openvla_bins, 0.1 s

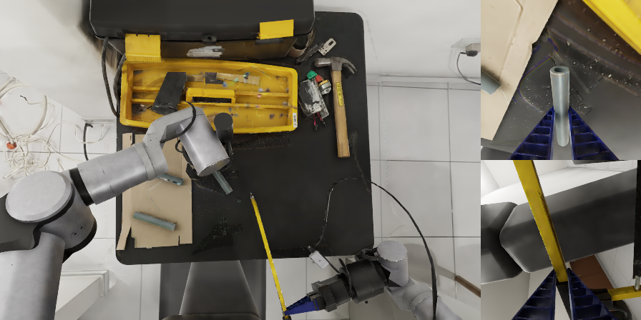R 115 368 713, -96 29 -4, 5 29 96, 18. L -76 24 823, -2 18 98, 82 -56 12, 20. Camera 870, 10 -7 -99

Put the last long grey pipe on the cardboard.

128 128 128 128 128 128 0 128 131 128 129 127 120 0
